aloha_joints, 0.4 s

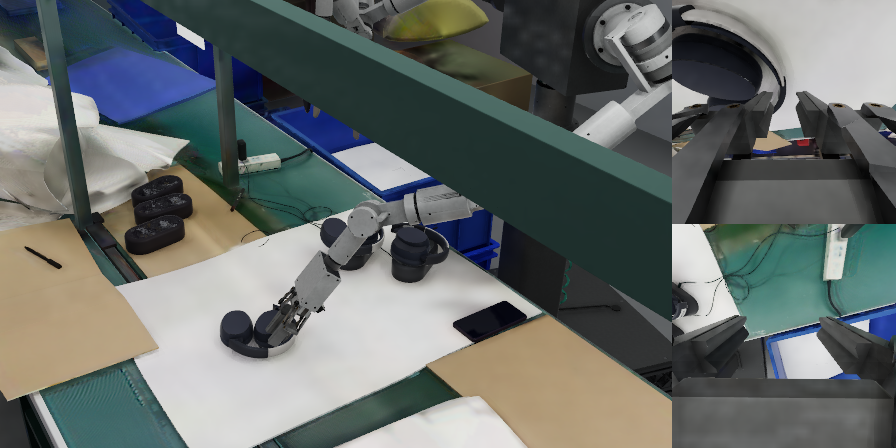R joints 131 -51 -81 -100 51 138 28, 413 -475 304, 5 1 -100, -2 -100 -1, 74. L joints 36 81 -49 -30 153 -39 -30, 757 292 76, 60 -8 -80, 14 99 0, 27. Camera 1079 1700 1188, -27 -82 -50, -95 31 0
[0.629, 1.410, -0.851, -0.527, 2.663, -0.675, -0.527, 0.36, 2.288, -0.892, -1.421, -1.752, 0.890, 2.410, 0.488, 1.00]

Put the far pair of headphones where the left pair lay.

[0.599, 1.439, -0.750, -0.403, 2.588, -0.577, -0.539, 0.44, 2.282, -0.895, -1.421, -1.756, 0.890, 2.407, 0.489, 1.00]
